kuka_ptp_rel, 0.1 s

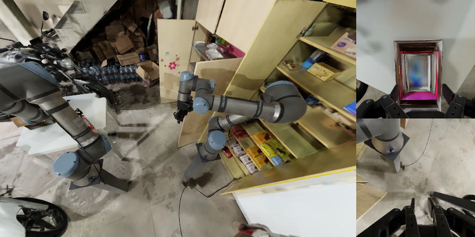R joints -26 -62 -125 -87 107 -150, 167 -207 436, -29 7 -95, -52 83 22, 30. L joints -53 -120 -116 -33 90 1, 505 650 144, 1 1 -100, 60 -80 0, 88. Camera -274 -24 1078, 57 -21 -79, -21 -97 11

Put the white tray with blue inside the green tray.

END
